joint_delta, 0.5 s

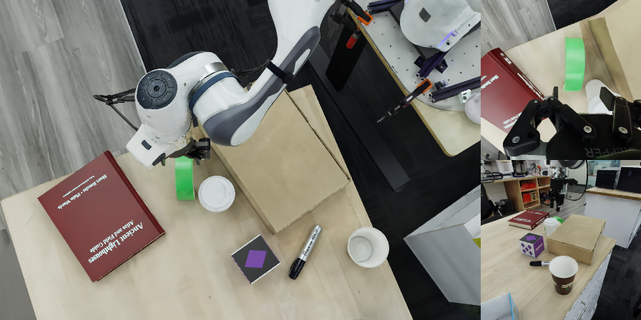R joints -17 41 24 -75 -8 119 -56, 752 23 130, 7 12 -99, -87 50 0, 72. Camera 770 309 1350, -11 -18 -98, -85 52 0

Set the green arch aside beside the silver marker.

R500526497481492542499499
